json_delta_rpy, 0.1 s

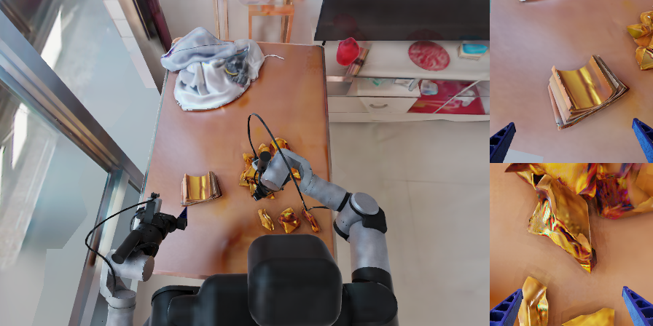R 420 -37 94, 11 10 -99, 51 -86 -3, 88. L 342 312 217, 78 -23 -58, -27 -96 3, 103. Camera 47 46 1258, 39 1 -92, -2 -100 -2

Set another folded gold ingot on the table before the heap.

{"right": {"position": {"x": 3.4, "y": 6.4, "z": 4.3}, "rotation": {"roll": 0.1, "pitch": 0.0, "yaw": 0.2}, "grip": 0.86}}
